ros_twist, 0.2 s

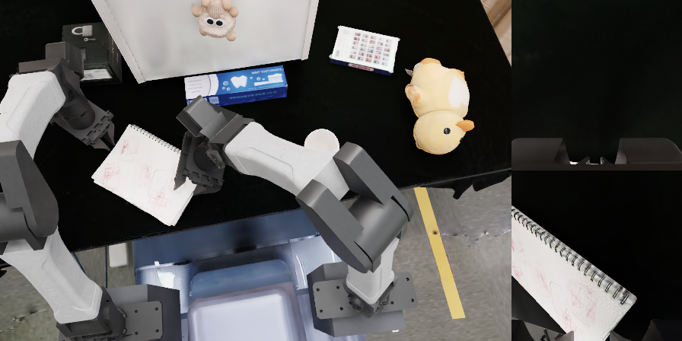R 247 83 43, 9 50 -86, -23 -83 -51, 40. L 373 249 29, 6 13 -99, 77 -64 -4, 13. Camera 3 -48 830, 32 -2 -95, -11 -99 -2

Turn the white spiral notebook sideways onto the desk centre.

right_twist: {linear: {x: -0.010, y: -0.128, z: 0.003}, angular: {x: -0.08, y: 0.08, z: 0.53}}
right_gripper: {position: 0.039}
left_twist: {linear: {x: -0.082, y: -0.082, z: 0.022}, angular: {x: -0.14, y: 0.11, z: 0.58}}
left_gripper: {position: 0.012}
